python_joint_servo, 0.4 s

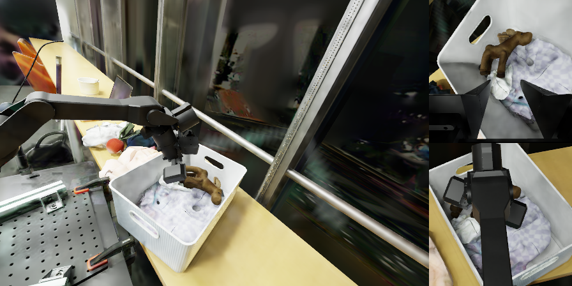R joints -2 128 124 -57 -5 25, 548 0 164, 48 7 -87, -36 -89 -27, 53. Camera 292 -401 545, 61 63 -48, 78 -58 22
arm.servo_j([-0.028, 2.241, 2.165, -0.993, -0.085, 0.434])
arm.gripper.move(0.053)

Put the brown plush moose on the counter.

arm.servo_j([-0.019, 2.363, 2.173, -0.880, -0.091, 0.449])
